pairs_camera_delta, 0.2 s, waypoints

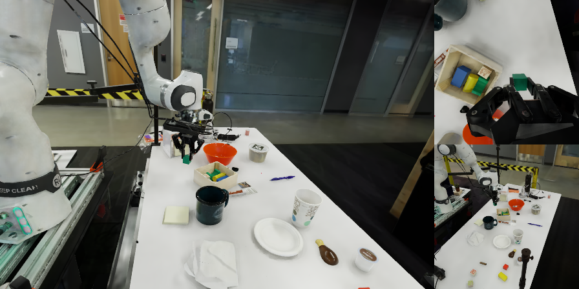R -127 52 897, -10 91 41, -96 -20 20, 29. Camera 531, 9 -91 -40

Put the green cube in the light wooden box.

position x=+54 y=+7 z=-28 rotation rx=-2.2 ry=+13.3 rz=+5.4 grip=-29
